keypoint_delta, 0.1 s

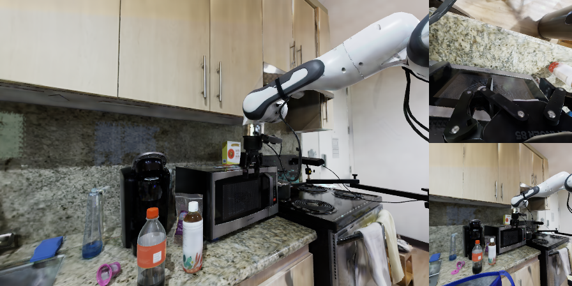R 152 108 684, -5 100 1, -68 -2 -73, 87. Camera 373, 0 -5 100, 100 0 0

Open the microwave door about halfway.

R577512564497500503487500513
